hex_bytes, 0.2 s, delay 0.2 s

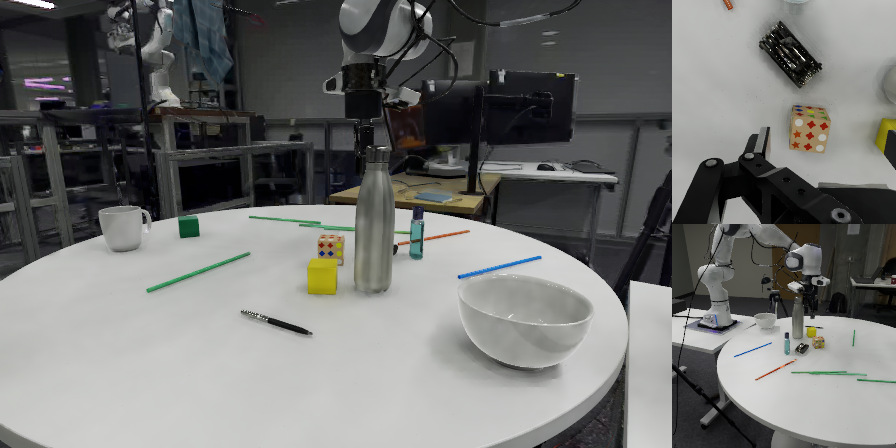R 55 99 824, 0 100 -1, 3 -1 -100, 88. Camera 285, 0 24 97, 100 0 0

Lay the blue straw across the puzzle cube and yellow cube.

8F58318277FC7FF7AC000
